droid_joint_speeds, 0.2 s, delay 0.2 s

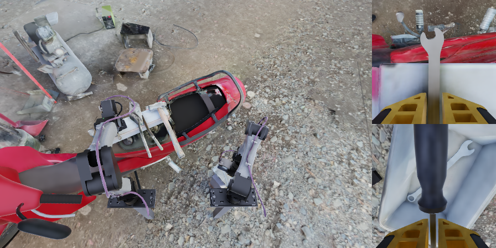R joints -23 172 61 17 -4 -83, 223 -312 272, -3 9 -100, 86 -50 -7, 5. L joints 14 79 49 -28 -10 -10, 321 335 711, 47 29 -83, 46 -89 -5, 10. Camera -190 -12 1544, 53 -1 -85, -1 -100 0

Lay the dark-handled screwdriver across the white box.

[0.00, -0.01, 0.00, 0.00, 0.00, 0.00, 1.00, 0.00, 0.00, 0.00, 0.00, 0.00, 0.00, 1.00]
